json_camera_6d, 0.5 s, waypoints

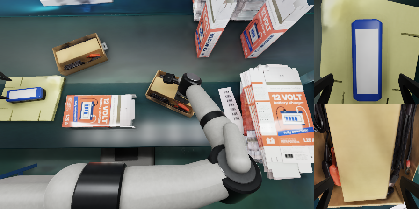R 134 -58 733, 2 23 97, 41 -89 20, 88. L -699 -73 696, 36 20 91, 11 96 -25, 88. Camera 788, -1 -26 -96
{"right": {"position": [0.134, -0.058, 0.733], "rotation": [-0.910, -0.399, 0.117, 0.415, -0.888, 0.199], "gripper": 0.088}, "left": {"position": [-0.699, -0.073, 0.696], "rotation": [0.926, -0.189, -0.326, 0.107, 0.962, -0.252], "gripper": 0.088}}

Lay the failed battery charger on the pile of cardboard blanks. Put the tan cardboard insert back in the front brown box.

{"right": {"position": [0.127, -0.076, 0.690], "rotation": [-0.906, -0.406, 0.122, 0.423, -0.880, 0.215], "gripper": 0.090}, "left": {"position": [-0.701, -0.078, 0.673], "rotation": [0.928, -0.191, -0.320, 0.106, 0.959, -0.263], "gripper": 0.090}}
